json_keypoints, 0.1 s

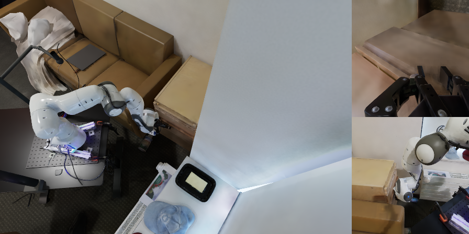R 611 183 -247, 73 -5 -68, -55 54 -64, 30. Camera 622 -485 1258, 4 45 -89, 100 -7 0
{"arm": {"points": [522.7, 189.7, -165.3, 624.6, 169.7, -230.5, 596.9, 196.9, -262.6]}}

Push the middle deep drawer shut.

{"arm": {"points": [533.5, 204.7, -165.7, 635.5, 183.9, -230.3, 608.1, 210.4, -262.8]}}
